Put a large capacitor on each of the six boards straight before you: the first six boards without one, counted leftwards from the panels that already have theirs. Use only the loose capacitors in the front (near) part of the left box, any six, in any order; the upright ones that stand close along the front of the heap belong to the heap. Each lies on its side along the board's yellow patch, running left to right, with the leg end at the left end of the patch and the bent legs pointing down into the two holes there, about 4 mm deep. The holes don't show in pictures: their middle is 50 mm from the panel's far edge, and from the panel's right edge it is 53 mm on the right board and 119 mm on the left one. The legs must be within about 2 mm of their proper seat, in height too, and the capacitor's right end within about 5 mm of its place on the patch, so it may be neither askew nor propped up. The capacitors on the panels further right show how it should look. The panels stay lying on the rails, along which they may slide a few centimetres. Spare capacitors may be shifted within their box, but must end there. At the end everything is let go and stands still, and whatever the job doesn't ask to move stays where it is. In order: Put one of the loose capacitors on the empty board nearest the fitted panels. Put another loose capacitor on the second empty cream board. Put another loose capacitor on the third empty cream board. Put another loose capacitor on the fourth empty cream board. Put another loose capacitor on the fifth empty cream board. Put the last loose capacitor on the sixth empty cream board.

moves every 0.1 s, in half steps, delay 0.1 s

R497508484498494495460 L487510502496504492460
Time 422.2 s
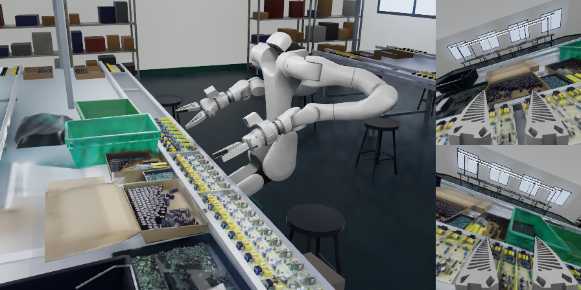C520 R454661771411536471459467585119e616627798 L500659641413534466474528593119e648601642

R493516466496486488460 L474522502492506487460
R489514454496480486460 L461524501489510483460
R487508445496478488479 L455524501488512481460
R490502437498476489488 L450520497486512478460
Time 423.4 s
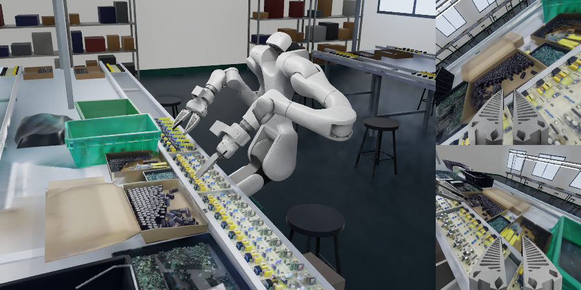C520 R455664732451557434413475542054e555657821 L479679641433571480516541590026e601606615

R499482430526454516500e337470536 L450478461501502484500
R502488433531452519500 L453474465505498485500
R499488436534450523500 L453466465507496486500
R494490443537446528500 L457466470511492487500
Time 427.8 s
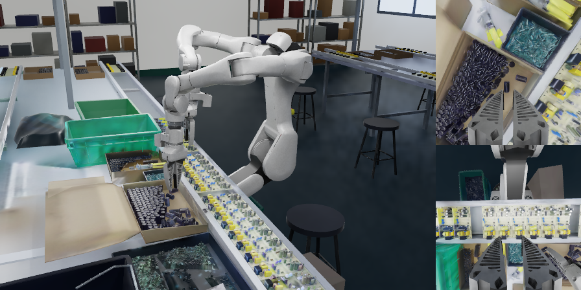C520 R469669712496600500533501406054e467576797 L454696655494599491565511575026e518563641

L489498500
L496504499
L499506497e494486517
L499508497e493484521
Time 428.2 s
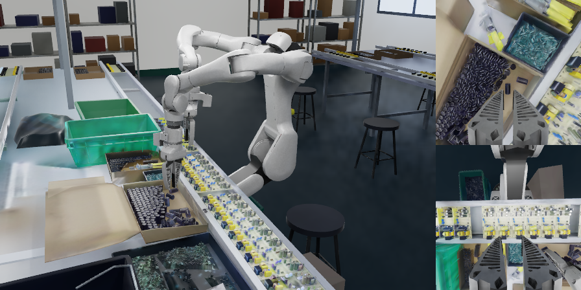C520 R469669712496600500533501406054e467576797 L454697654494599491565511575026e517562643

L489498502
L491500501
L499506497
L499508497
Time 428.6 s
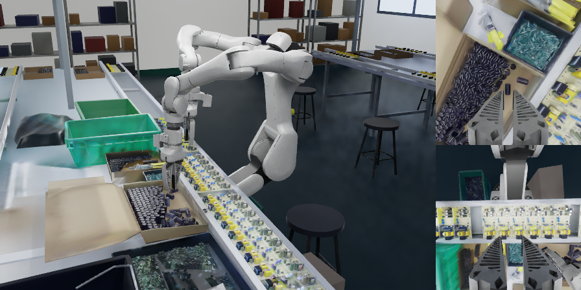C520 R469669712496600500533501406054e467576797 L452697655492599491565511575026e516560645

L501510498e495492513
L501506498e495490513
L492494504
L495496502
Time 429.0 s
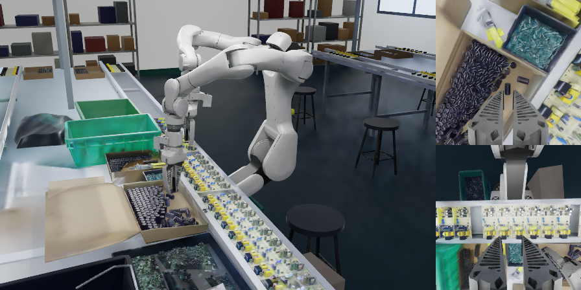C520 R469669712496600500533501406054e467576797 L452699654493599491565512575026e516560646

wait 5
L499504502
L499508502500502500500
L499512502
L500512500
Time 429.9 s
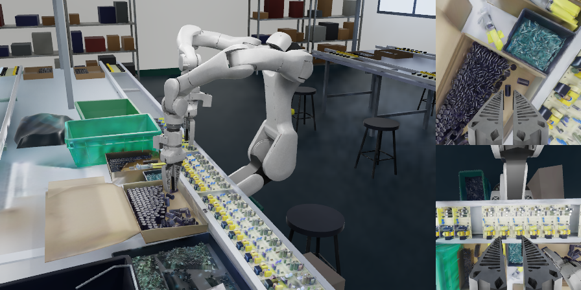C520 R469669712496600500533501406054e467576797 L452699655492599492565511575026e516560647

L499514496
L500514494
L501516492
L501514492e495500509
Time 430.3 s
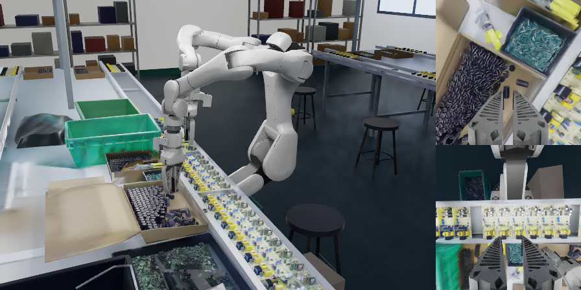C520 R469669712496600500533501406054e467576797 L452701656493599492565510575026e515561647

L499514491e495500509
L495508496
L497510497
L499510496
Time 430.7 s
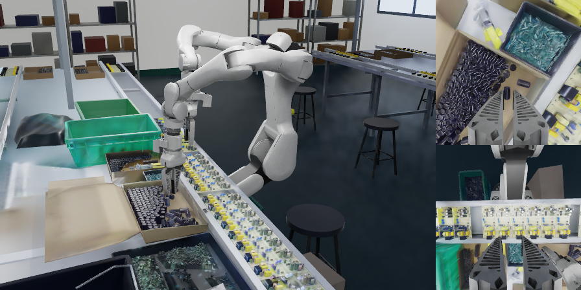C520 R469669712496600500533501406054e467576797 L451703655492599492565511575026e514562648

L500512494
L500514494
L502512494
L503506492
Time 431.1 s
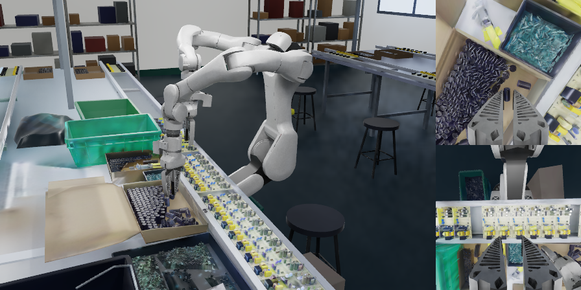C520 R469669712496600500533501406054e467576797 L451704655493599492565511575026e514562648

L501504492
L501504492
L501504492
L501504492
L500502494
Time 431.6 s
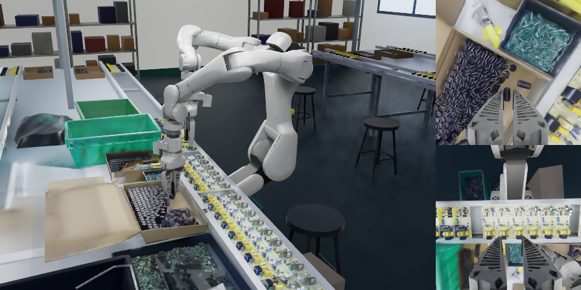C520 R469669712496600500533501406054e467576797 L451705655493599492565511575026e514563648

hold
hold
hold
hold
L500500500500502500486
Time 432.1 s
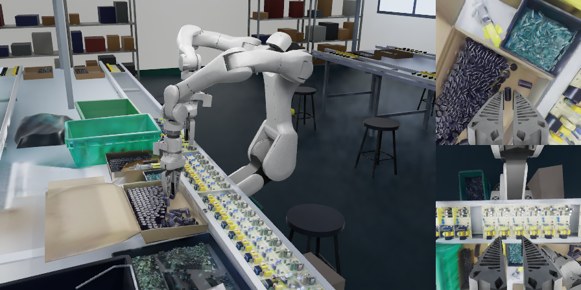C520 R469669712496600500533501406054e467576797 L451705654492599491565511575026e514563648

L500500500500502500486
L501500503500500500493
hold
hold
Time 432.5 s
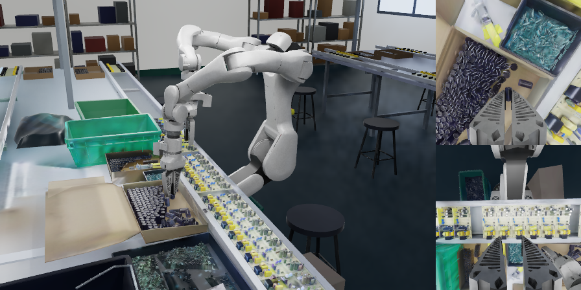C520 R469669712496600500533501406054e467576797 L451705654492599491566512574016e514563648

hold
L501500503500500500506
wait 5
R500500500494492500500 L502476501
R498500499488484498500 L503454503
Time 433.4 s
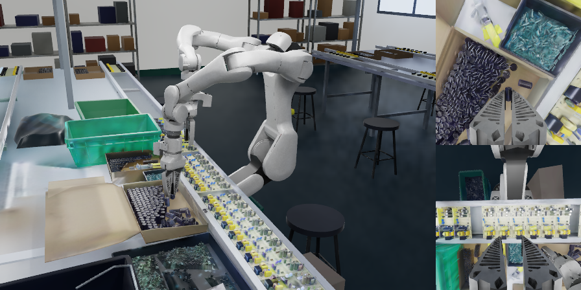C520 R468669711496600498535500406054e467576799 L452704655492599491566512574016e515561648

R497500501482474496500e511488548 L502434505504508501500
R497500501479468495500e514488556 L504426506509518503500
R491492501471460498500 L500436506518540510500
R489496502465456498500 L499448516524558515500
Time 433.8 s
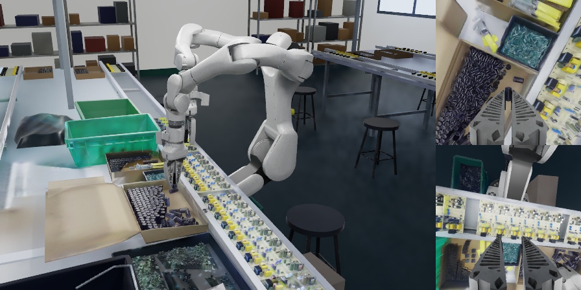C520 R467669710500598482555485418054e470577808 L453692657490599499576508564016e522554642

R492498504463454498500 L505456527528564518500
R492502506462454500500 L503458533528566523500e582502416
R494504506463456504500 L506464536526564528500e582522416
R497508508462458506500 L511470536526562530500
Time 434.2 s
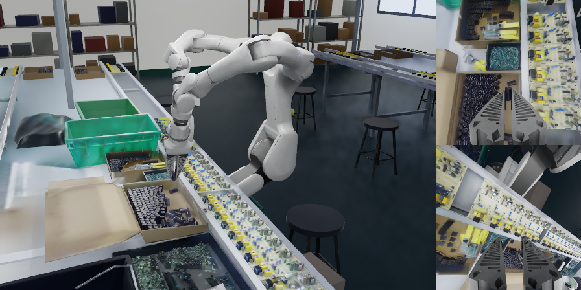C520 R463668709508590457580468449054e475586821 L453685663480595524596514525016e536552628

R502510507459458507500 L517472538525560532500
R504512506456458510500 L513472536524560536500
R503508503452456515500e564558571 L517478536522558540500
R499502497449456520500e568554566 L520484534519554543500e536560464
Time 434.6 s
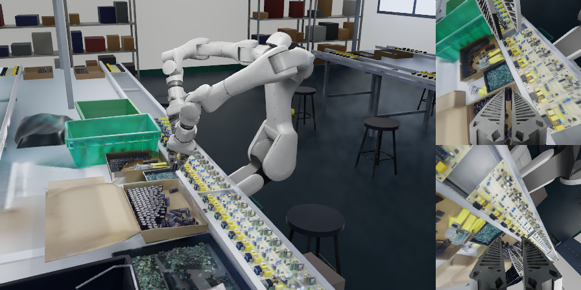C520 R461668708515577437592466481054e483597832 L455679672473583548592538487016e546560618

R501502496447458524500e566552559 L521484537518552546500e529562472
R504504495447462526500 L523488538518550546500
R497504490448470527500 L527494537517548548500
R493506489450474527500 L527494539516544552500
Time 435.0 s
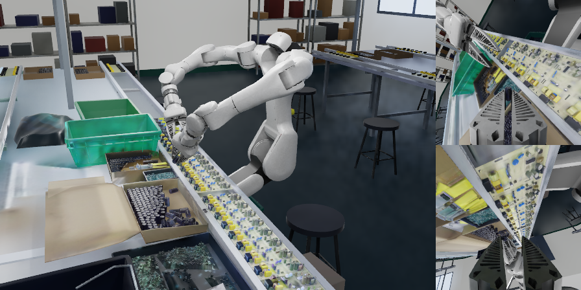C520 R460667705522553418597485517054e492607839 L456672681466564568562570465016e550570614

R496508486453478526500 L530498540513540553500
R500508481453482526500 L529500540513536553500
R507510473460486524500 L524502536511530548500
R513514469467488520500 L520504533510524546500
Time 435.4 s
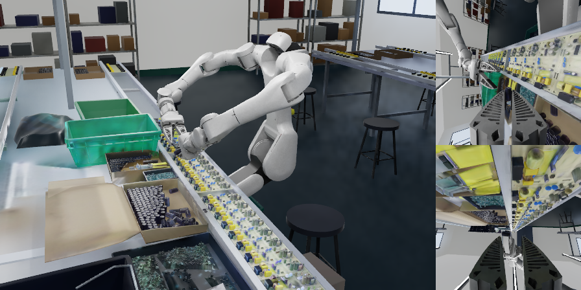C520 R458668702525533409595508529054e494615838 L459668688464545581524589461016e551578612

R516512459482494511500 L509502529508518539500e510544495
R516512453493498502500 L505504527506512532500e505538498
R514506460 L508516513502506513500
R510508472 L508514503
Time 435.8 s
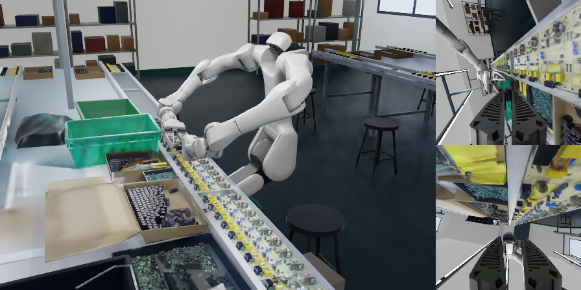C520 R461669693527524407593518531054e493622832 L461667694463531588495594465016e552585612

R505508487 L503508499
R504506495 L503506499
R502506501 L503506499
R502504501 L503506499
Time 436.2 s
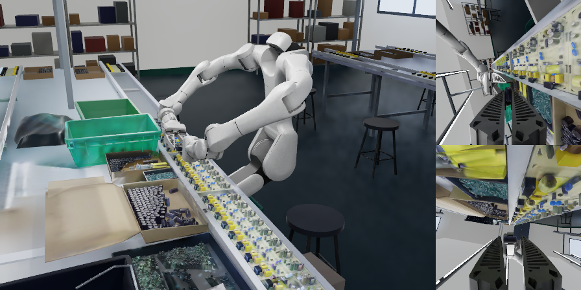C520 R461670692527524407593518531054e492623831 L461667694463531588495594465016e552585612

R502504501 L503506499
R502504501 L503504499
hold
hold
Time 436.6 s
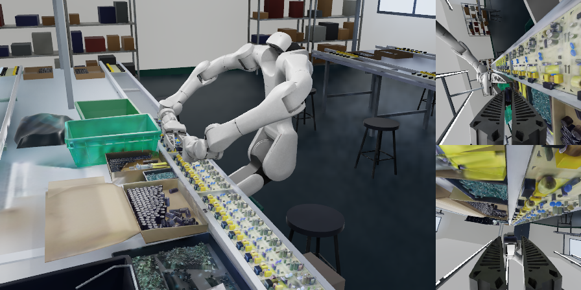C520 R461670692527524407593518531054e492623831 L461667694464531588495593465016e552585612

hold
hold
R500500500500500500476
R500500500500500500476
R500500500500500500490
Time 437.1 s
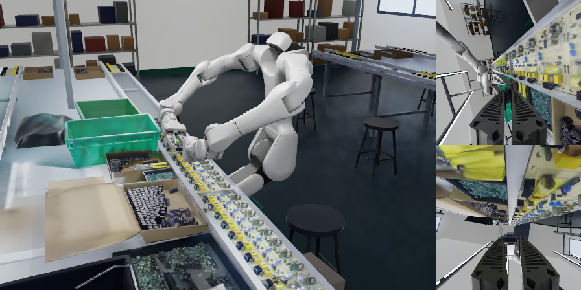C520 R461670692527524407593518531034e492623831 L461667694464532588495593464016e552585612

hold
hold
hold
R500500500500500500506
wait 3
L498500499500500500514
L498500499500500500511
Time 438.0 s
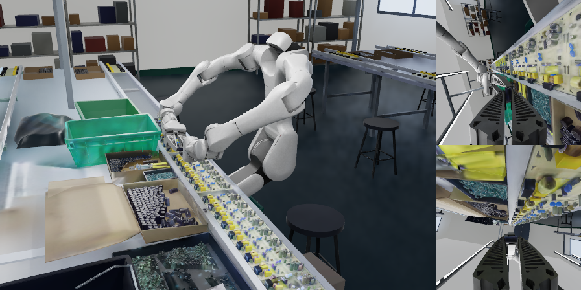C520 R461670692527524407593518531034e492623831 L461667694464532588495593464018e552585612

L500500500500500500506
hold
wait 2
L505496493
L507494486
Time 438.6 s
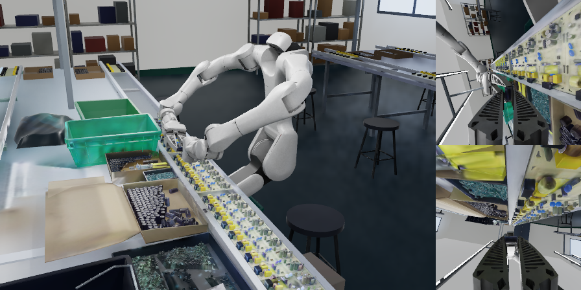C520 R461670692527524407593518531034e492623831 L461667693464532588495593464026e552585612

L510490476
L513488469
R497500508506502494500 L509492469490498492500
R497498514513502488500 L504498472482496485500
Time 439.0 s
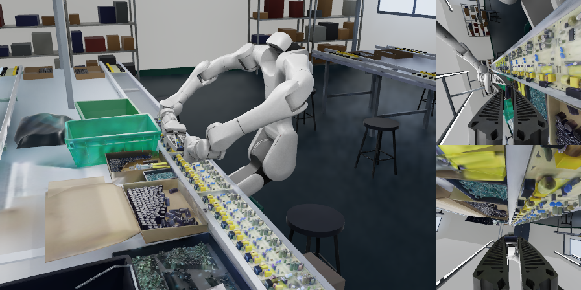C520 R462671692527525407594516531034e492622832 L463667688464536586497592461026e554582611

R494494517525506477500 L497494478479496482500
R493496519532508469500 L495500477475496481500
R493496525542510464500 L492504480473494480500
R495498528549512458500 L489506482471494479500
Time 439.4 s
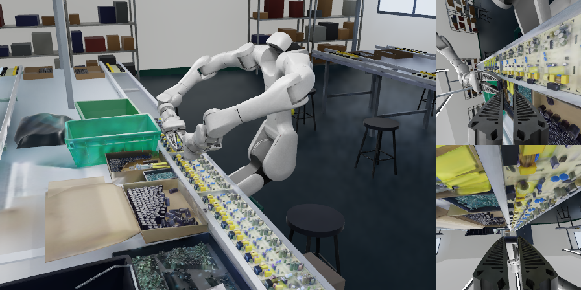C520 R462672697529539413596488527034e490615833 L462670683468556576512583445026e554576612

R494496530552516459500 L489508483471494479500
R496498530554516460500 L486508485471494479500
R496498530555518464500 L484512484469494479500
R491502531556520467500 L476514483469492481500
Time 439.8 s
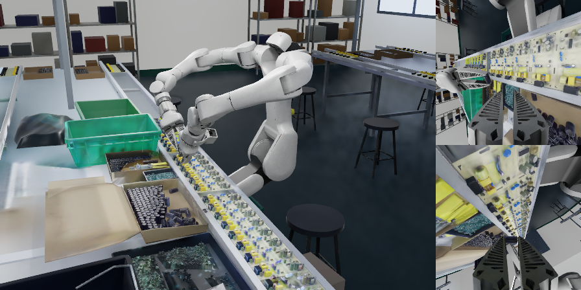C520 R462673704535560428588453504034e482606828 L461674679476576560528565429026e549569614

R494504534559524472500 L474516483468490483500e460478524
R494504534559526476500 L476518483468490483500e457482525
R495504539560530485500 L484526490471490481500
R493504538560532493500 L482530490470490483500
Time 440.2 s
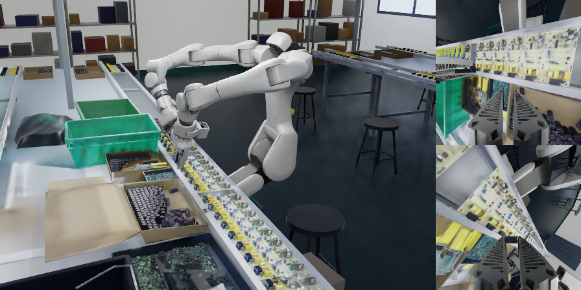C520 R463676711537578450575443466034e473598816 L458680675484590540540543419026e540564620

R494508549563538501500e476396464 L479528488469488485500
R490512560569546507500e483364477 L482530490469488485500
R475504561569558522500e497350497 L484530492471490486500
R467504571572568531500e505354504 L485530495473492486500
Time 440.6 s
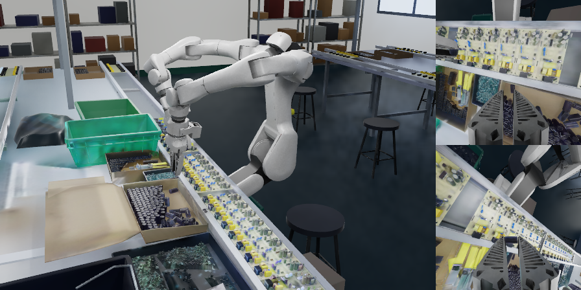C520 R465679717529590468566457438034e470587811 L454686671492598517550519415026e529562629

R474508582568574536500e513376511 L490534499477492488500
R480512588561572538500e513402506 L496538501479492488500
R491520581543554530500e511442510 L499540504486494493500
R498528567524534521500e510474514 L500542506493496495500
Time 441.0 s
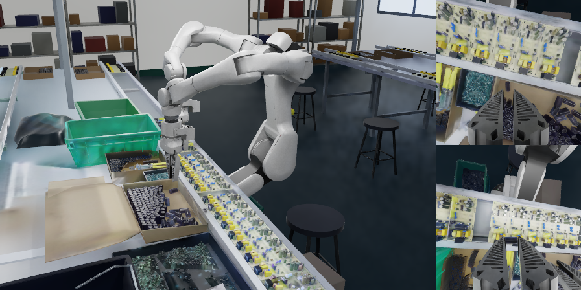C520 R462683727505599492543490410034e471573812 L452692670498600503554504416026e520563638

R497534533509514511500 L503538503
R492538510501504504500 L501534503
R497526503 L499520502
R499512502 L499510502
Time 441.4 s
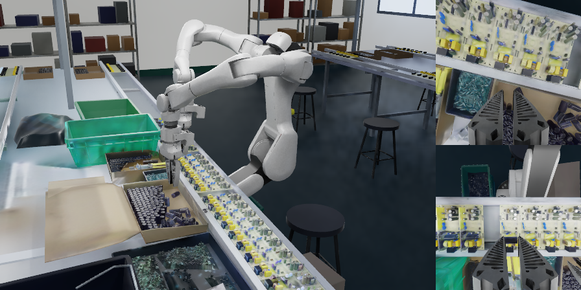C520 R462690734498600499535499406034e472571814 L453699670499600501555501416026e517566641

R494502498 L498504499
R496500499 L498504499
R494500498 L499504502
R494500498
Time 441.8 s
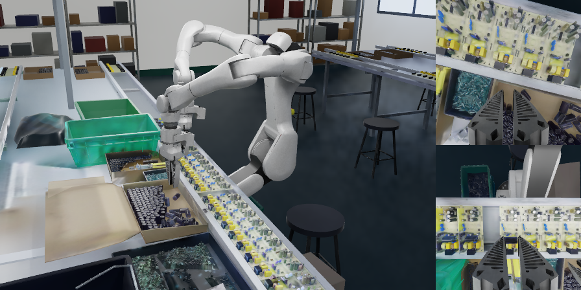C520 R462690734498600498535499406034e472572814 L453699670499600501555501417026e517567641

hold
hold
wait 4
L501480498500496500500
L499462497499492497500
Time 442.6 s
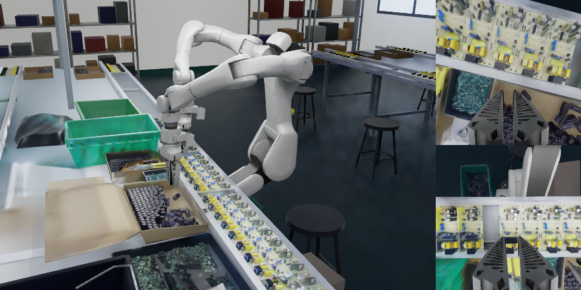C520 R461690734498600498534499406034e472572814 L453699670499600501556501417026e517566641

L500454483496472492500
L495458471494454487500
L496472456490440486500
L498482451488436485500e479490541
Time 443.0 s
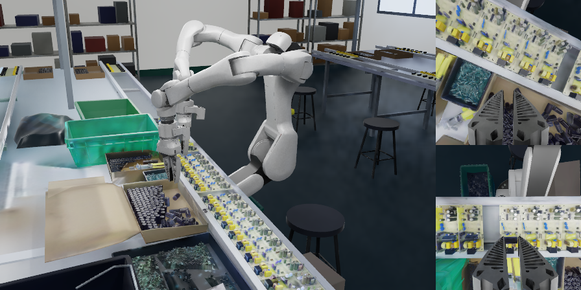C520 R461690734498600498534499406034e472572814 L453691664507600497576492436026e516565644

L505502455488442485500e473500548
L495506460487450489500
L500514481492470493500
L508522496497486497500
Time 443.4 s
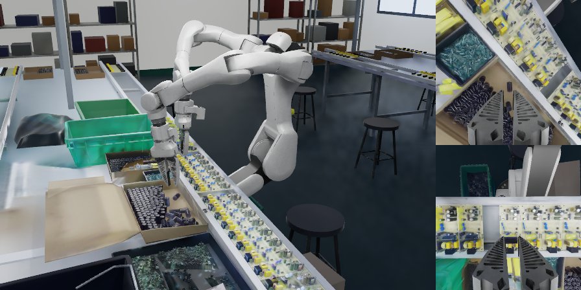C520 R461690734498600498534499406034e472572814 L453693655516598493592482464026e512565650

L509514505e492496523
L504508506e491490526
L493494508
L495496509
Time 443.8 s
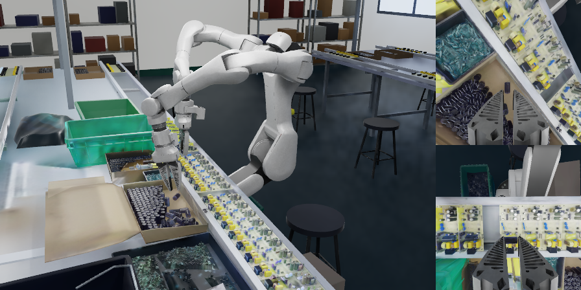C520 R461690734498600498534499406034e472572814 L455697654518598493593480468026e511566653

L500502506
L500504506e493496519
L502504507e492496523
L493496508
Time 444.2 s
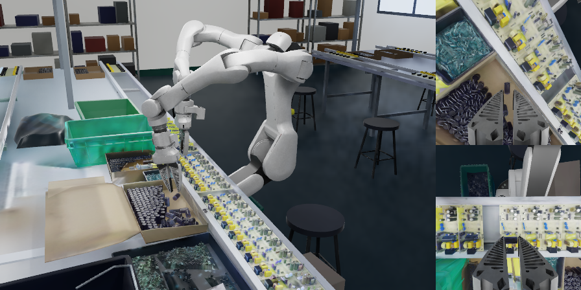C520 R461690734498600498534499406034e472572814 L455698654518598493593480469026e510566655

L495498509
L500502506
L502504507
L502504507e493500519
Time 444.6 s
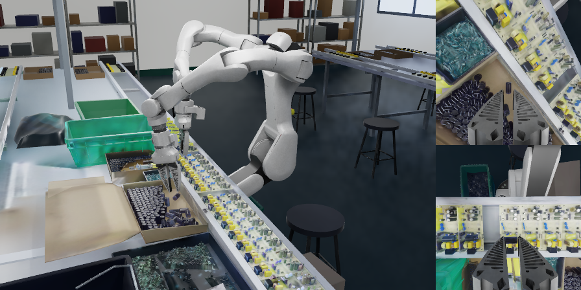C520 R461690734498600498534499406034e472572814 L454698654517598492593481468026e510565656

L502504505e493498519
L492492510
L495492509
L497496508
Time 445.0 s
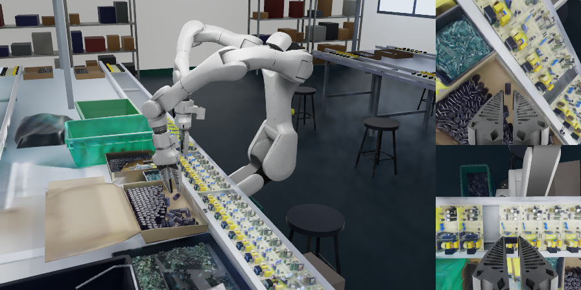C520 R461690734498600498534499406034e472572814 L455699654518598492593481468026e509565658

L498496506
L499496504
hold
hold
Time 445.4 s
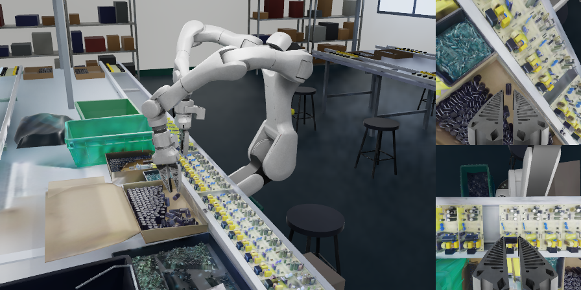C520 R461690734498600498534499406034e472572814 L454699655518598493593481468026e509565659

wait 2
R500502500 L501506503
R500506500 L501510503
R498508499 L501512503
R497506501 L501512503
R497506501 L502512501e494508517
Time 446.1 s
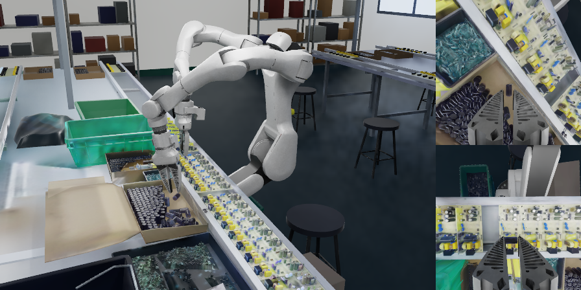C520 R462691734498600498534499406034e472572813 L455700655518598494593481468026e509566659

R497508501 L503512499e493508519
R497508501 L497508501
R499508502 L497508501
R497506501 L500510500
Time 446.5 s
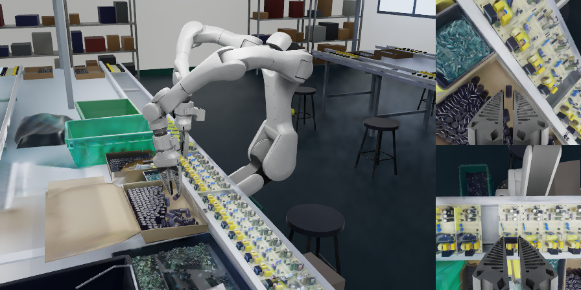C520 R462692734498600498534499406034e472573813 L455702655518598494593481468026e508566661

R499506502 L502512501
R497506501 L503514499
R499504502 L503510499
L503510499e495508513
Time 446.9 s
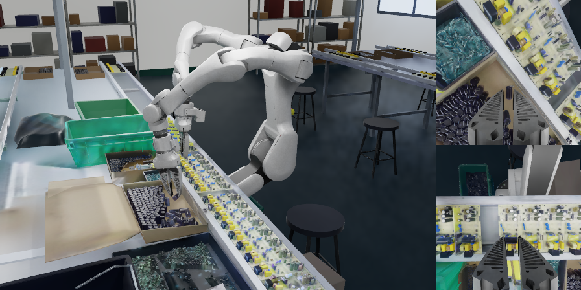C520 R462693733498600498534499406034e471573813 L455704655518598494593481468026e508567661

L503512497e495510515
L497506501
L495502502
Re499492496
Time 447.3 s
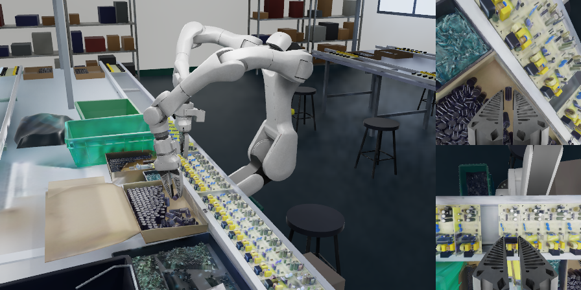C520 R461693734498600498534499406034e471573813 L456705655518598493593481468026e507568663

Re499492496
R496496499
hold
hold
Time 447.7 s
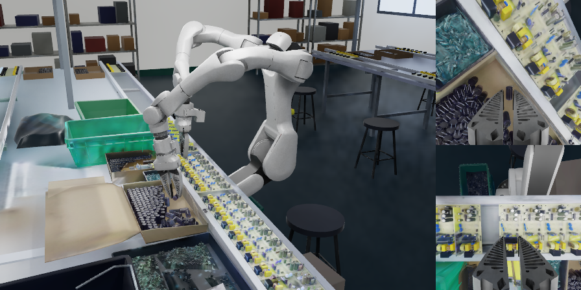C520 R461693734498600498534499406034e471573813 L455705655518598493593481468026e507568663

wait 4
R502502501 L500500500501500498486
R500504500 L500500500501500498486
R500504500 L502500501500500500494
R500506500
R502508501
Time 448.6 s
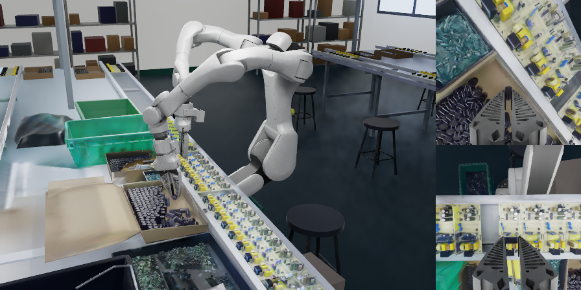C520 R461694734498600498534499406034e471572812 L456706656518598494593481468016e507568663

R499508502 L499498496
R497508501 L499496496500498500506
R497508501 L498496495
R499508502 L498494495e498496512
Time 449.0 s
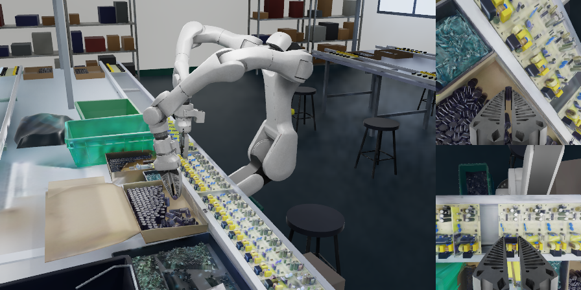C520 R461695734498600498534499406034e471573812 L456706656518598494593481468016e507568663

R499508502 L497492497e498496512
R499506502 L494492498
R497504501 L494494500
R499504502 L496496499
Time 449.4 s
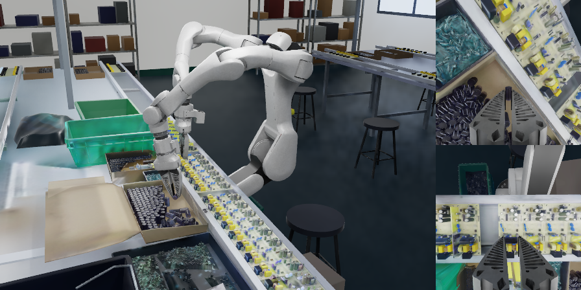C520 R461695734498600498534499406034e471573812 L456705655518598494593481469016e507568664

R499504502 L496496499
R500504500 L498498499
L498498499
hold
